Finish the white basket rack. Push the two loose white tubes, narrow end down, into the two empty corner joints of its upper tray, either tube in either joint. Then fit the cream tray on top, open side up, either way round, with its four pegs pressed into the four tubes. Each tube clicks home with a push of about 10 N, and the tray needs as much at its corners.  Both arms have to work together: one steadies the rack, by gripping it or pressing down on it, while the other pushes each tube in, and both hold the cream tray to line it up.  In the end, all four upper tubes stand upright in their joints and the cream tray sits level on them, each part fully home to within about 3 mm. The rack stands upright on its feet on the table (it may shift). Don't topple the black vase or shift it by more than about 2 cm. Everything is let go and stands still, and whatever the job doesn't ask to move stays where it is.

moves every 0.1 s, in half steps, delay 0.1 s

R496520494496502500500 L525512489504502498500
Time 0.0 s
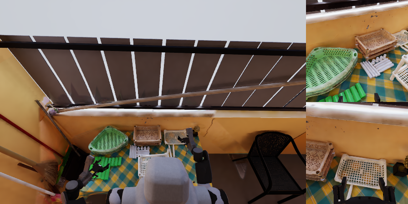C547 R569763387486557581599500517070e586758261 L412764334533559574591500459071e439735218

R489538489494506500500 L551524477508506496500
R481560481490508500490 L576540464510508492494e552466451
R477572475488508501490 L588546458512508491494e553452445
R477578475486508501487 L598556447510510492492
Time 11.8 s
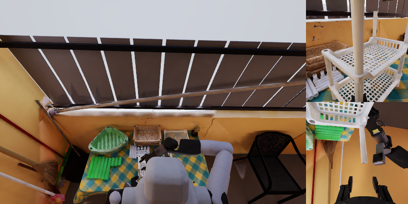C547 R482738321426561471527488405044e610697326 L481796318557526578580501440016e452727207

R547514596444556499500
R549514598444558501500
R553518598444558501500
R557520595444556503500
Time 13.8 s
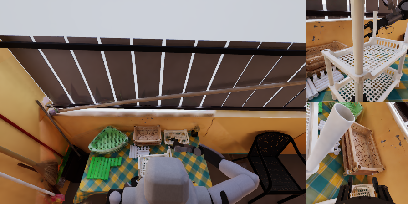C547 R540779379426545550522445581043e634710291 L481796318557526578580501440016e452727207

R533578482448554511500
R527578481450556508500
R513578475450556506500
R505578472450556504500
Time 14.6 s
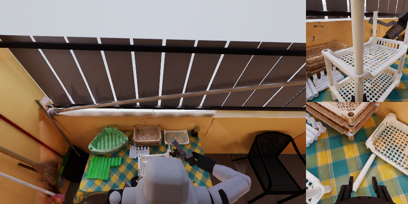C547 R549809372462576553581499559041e630721291 L481796318557526578580501440016e452727207

hold
hold
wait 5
R500500500500512500500 L494500500
R500500500500524500500 L488500501
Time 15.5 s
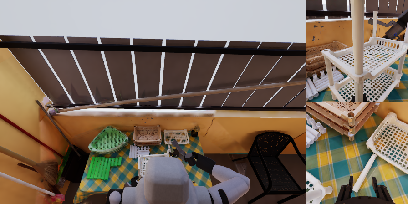C547 R549809372464576554582499557041e629723290 L481796318557526578580501440016e452727207

R490500494498534502500 L480500501
R488500497500540502500 L476502501e468494504
R484500495500540502500 L474502501e466494504
R484500493498540504500 L480500499
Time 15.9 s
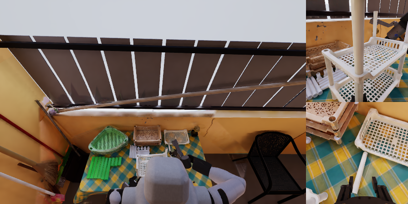C547 R550809373480576561595498533041e625728289 L477796318557526578581501441016e449726208

R484500495500532504500 L482500499
R486500495500524502500 L484500499
R492502496498514502500 L490500498
R492500500e490512493 L496500500
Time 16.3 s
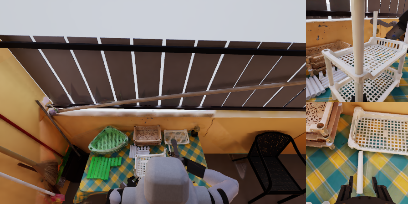C547 R548809372493576564599499512041e619736289 L474796318557526578580501440016e446726208

Re496508492
hold
hold
hold
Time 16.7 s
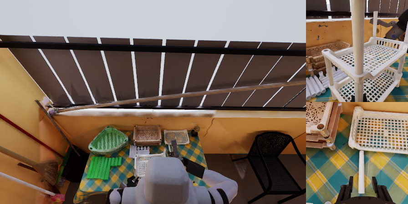C547 R548809372494577564599500510041e618737288 L473796318557526578580501440016e446726208

hold
R500524504
R500550508
R500568506500500498495
R498570506500500498495
R498556502498500500494
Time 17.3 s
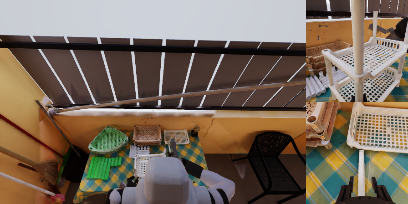C547 R548818374494576565599499510038e615740288 L473796318557526578580501440016e446726208

R500540500
R500520500500500500465
R498508496500500500467
R498502498500500500480
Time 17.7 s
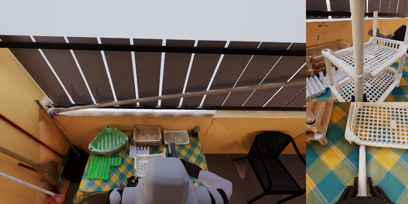C547 R548825375494576564599500510018e612742289 L473796318557526578580501440016e446726208

R500502498498500500486
R500502498498500500486
R500502498500500500486
hold
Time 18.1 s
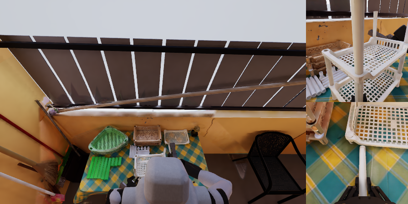C547 R548825375494576564599500510016e612742289 L473796318557526578580501440016e446726208

hold
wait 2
R500472494
R502442490
R494410510512480499490
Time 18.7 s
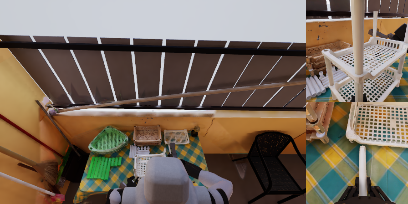C547 R548822373494577564599499510016e614740289 L473796318557526578580501440016e446726208

R489394529524462497490
R490390541532452492490
R484394545534444490490
R480396543535442486490e540446504
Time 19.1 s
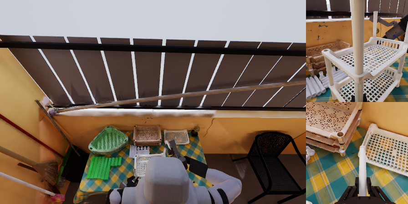C547 R543802378475566571592493539016e623731289 L473796318557526578580501440016e446726208

R476394541539444484490e532452504
R466400534539444480490
R459404530541444476490
R451412522543446474490
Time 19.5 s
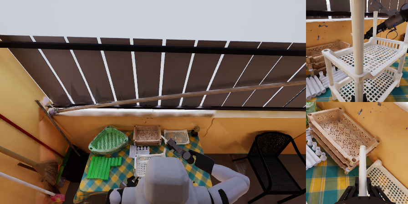C547 R536783384451551571565467569016e629721291 L473796318557526578580501440016e446726208

R447420517545446472490
R440430511545448472490
R438436509547450470490
R432442501547450470490
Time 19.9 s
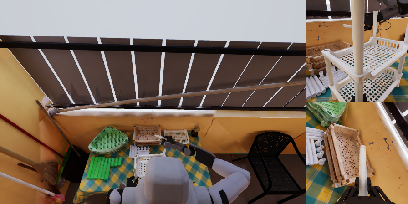C547 R524768386434542562525434571016e629716297 L473796318557526578580501440016e446726208

R430446499549452470490
R428452494548452468490e476496539
R425456490548452468490e474496541
R427456488549452470490
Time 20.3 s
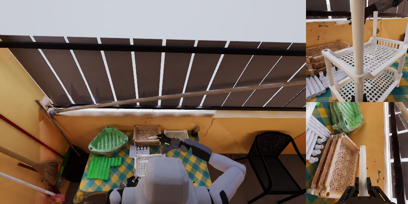C547 R510760384423540550483412545016e625714306 L473796318557526578580501440016e446726208

R427462482548452468490
R429466477550454467490
R429466473551454469490
R430472465548454468490
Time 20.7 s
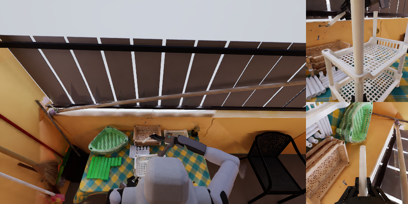C547 R496754380418544537453412500016e619710315 L473796318557526578580501440016e446726208

R432474461550454467490
R436474453553452469490
R437478447551452469490
R443482441551454469490
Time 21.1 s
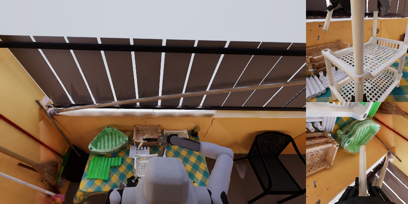C547 R483750371419552527442434453016e611705324 L473796318557526578580501440016e446726208

R445482437553454469490e456472534
R451486430555454469490e455470530
R452486426555454471490
R461496432547458476490
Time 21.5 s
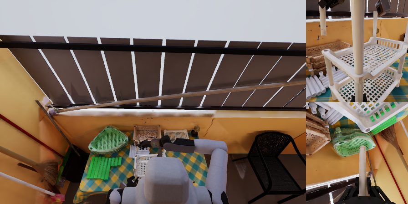C547 R473749359424561524452473416016e602698331 L473796318557526578580501440016e446726208

R467504440541464478490
R482520465523480487490
R491528484506492498490
R500520498
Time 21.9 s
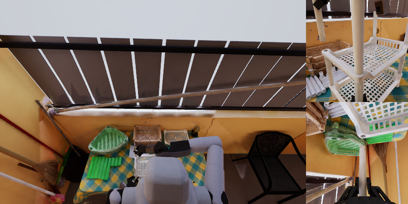C547 R467751350427564523469499405016e595694335 L473796318557526578580501440016e446726208

R502508498
R500498500
hold
R500504500502500498490
R500510498
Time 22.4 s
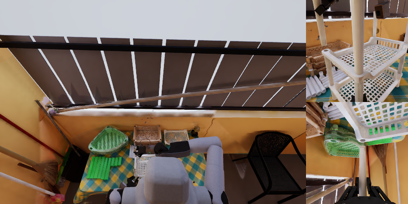C547 R468753350427565523469499405016e595695335 L473796318557526578580501440016e446726208

R500516496
R502518498
R502514498502500498490
R500514498
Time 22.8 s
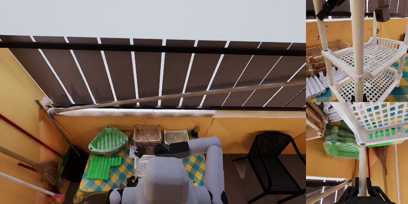C547 R468756349428565524469500405016e594696335 L473796318557526578580501440016e446726208

R498516498
R500514500
R502512500
R502514500
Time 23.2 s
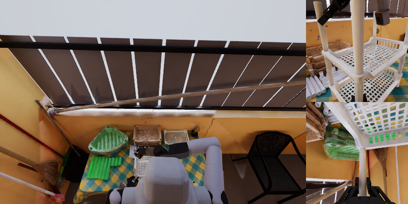C547 R468758349428565524469501405016e593697335 L473796318557526578580501440016e446726208

R504516500
R506516500
R506518498
R506512498
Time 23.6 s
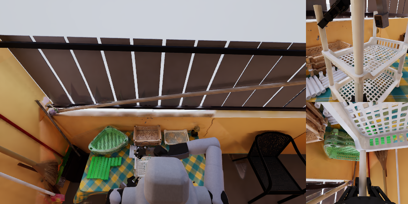C547 R468760349428565524469501405016e593698335 L473796318558526578580501440016e446726208

R506510498
R506510498
R506510498
R506510498
R506510498
R506510498
R506510498
R504504500500500498530 L500500500500500500535
R500500500500500500530 L500500500500500500535
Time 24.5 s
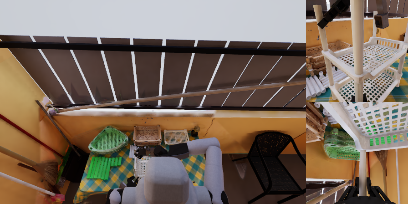C547 R468760349427564524469501405018e594698334 L473796318557526578580501440019e446726208

R508468498500500500523 L494494490500500500528
R516438495500500500506 L485490481500500500509
R537432514492508500500 L478486469
R558446531482516499500 L474482463
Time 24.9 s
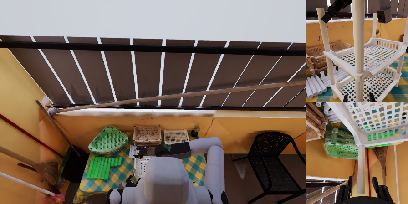C547 R470754348428566523468498405044e597695334 L471795316557526578580501441049e445724207

R579476554474526497500 L468476468502502504500
R591500566466532498500 L465472474506504508500
R598518571460538498500 L456456496519508517500
R598522571460542500500 L447444513529510525500
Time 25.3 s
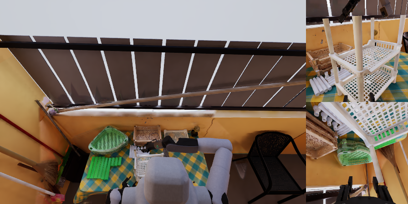C547 R486752357434572520451478416044e608692328 L465789310558524578579507439049e442718205

R597530565460544502500 L445438525535512528500
R597538561458546504500 L447440529535512528500
R597546557456548506500 L458438540535512528500
R597552555458550506500 L470440548535512528500
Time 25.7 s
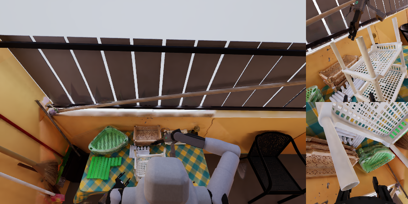C547 R505758369437576516430454446044e616693322 L454776315560516578570537439049e438718206

R597560549458554504500 L485438559537512528500e505546526
R594562543456554506500e523530473 L495438566537512528500e510556532
R594566539458554508500e521532473 L504436574537510526506
R594568537458556508500 L510438576537510526506
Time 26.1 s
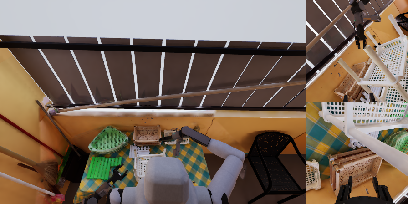C547 R524770378440578515420440492044e621698317 L452765327565510576554565446050e437727212

R594572535458558506500 L512438576537510526506
R594574533460558506500 L512436576537510526500
R592576530460558508494 L512436576537512526500
R591576528460558508494 L512436576537512526500
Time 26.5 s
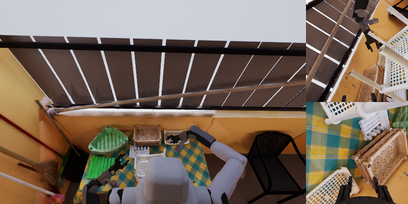C547 R542784385441579516432440543043e623702314 L455753341569504572535585461056e437738223

R593578525460560508494 L510436576535510526505
R591576524460560508500 L510436576535510524505
R589578520460560508500 L514438575537512526505
R587576522462564508500e486546495 L514440575535512526500
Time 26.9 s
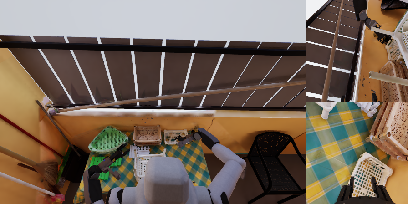C547 R561799391443580518464456582037e622708312 L457742356575501567514597483061e434748239

R571562515470552505500e486542495 L511446564529510521500e472514583
R553548509476540507500 L508458550523508515500e467498562
R524524507488520505500 L505482524510504507500
R508506504498506500500 L502494506
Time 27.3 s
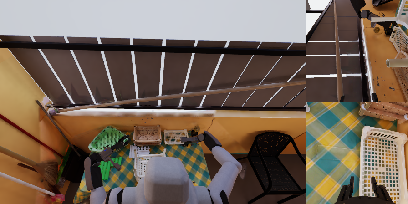C547 R574810393447582521497473596037e620714312 L459732367579499562501600501062e429751254

R496498502
R496496502
hold
hold
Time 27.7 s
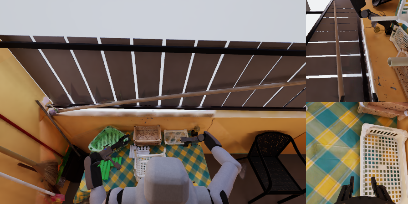C547 R574811394447582521498474597037e619715312 L459732367579499562500600501062e429750255

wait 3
R488520505
R474540509
R462552508
R460556508498496500500
R470544505498498500493
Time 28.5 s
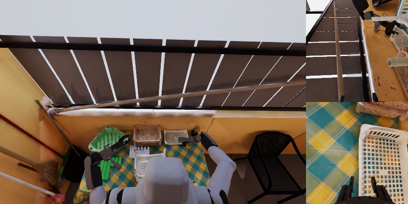C547 R570818396447582522498473596037e614719315 L459732367579499562500600501062e429750255

R476534503498500500493
R490518502500500500466
R494508498500498500469
R500504498500500500483
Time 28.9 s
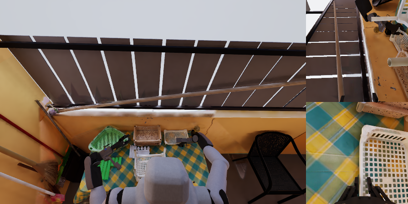C547 R566823397446582521498473596015e607723318 L459732367579499562500600501062e429750255

R498502498500500500488
R498502498498500500488
R498502498498500500488
hold
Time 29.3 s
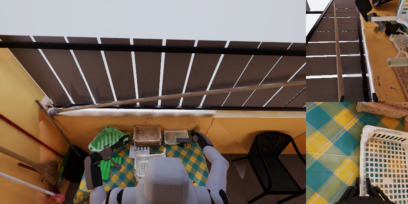C547 R566823397446582521498474596013e607723318 L459732367579499562500600501062e429750255

hold
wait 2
R500484492
R499466484
R505428476
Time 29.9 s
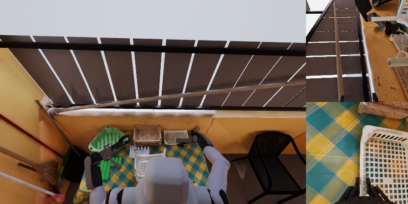C547 R565821395446582520498475597013e610721316 L459732367579499562500600501062e429750255

R505400470
R502382468
R498374466
R486376467
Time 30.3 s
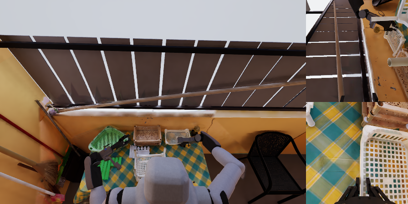C547 R565803388447582520498475597013e624711308 L459732367579499562500600501062e429750255

R474380469
R452388470504496502490e526474467
R441396473e517484477
R423404472
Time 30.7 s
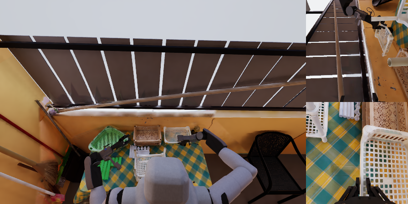C547 R559781381447582520497475597013e632703301 L459732367579499562500600501062e429750255

R415408472
R409406474502496502490
R407406473502494502490
R405406473504494502490
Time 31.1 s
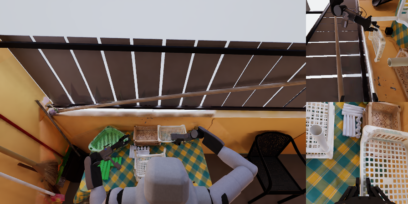C547 R542764375447583519497475597013e631700303 L459732367579499562500600501062e429750255

R405406473504494502490
R405406473504494502490
R407406473504496502490
R404420471e451502556
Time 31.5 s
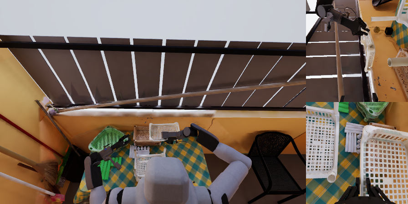C547 R524747369447582519495475597013e626698312 L459732367579499562500600501062e429750255

R404432469502494502490e443504557
R404456461500494502490
R406470459
R420482462
